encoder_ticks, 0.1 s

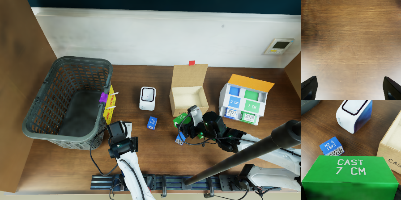R joints 47 71 34 2 2 12, 254 16 160, 58 58 -57, 63 -76 -13, 78. L joints 24 41 29 -54 9 22, 166 294 104, 42 1 -91, 2 -100 0, 75. Camera -119 211 940, 54 -3 -84, 0 -100 4
2579,2855,2435,2068,2073,2187,78,2318,2515,2373,1436,2151,2299,75

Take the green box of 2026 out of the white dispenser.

2645,2919,2409,2139,2109,2202,72,2318,2515,2373,1436,2151,2299,76
